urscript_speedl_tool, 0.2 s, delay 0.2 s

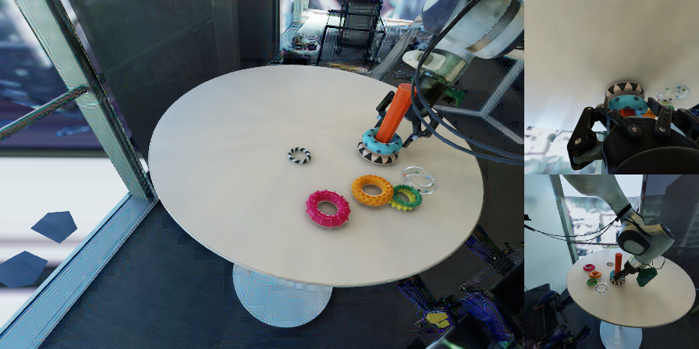R 347 417 536, -43 85 -31, 53 -3 -85, 86. Camera 457, 1 72 69, 100 -2 0

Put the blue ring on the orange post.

speedl(in_tool([-0.003, 0.000, -0.001, -0.02, 0.01, -0.01]), a=5)
rq_move(122)
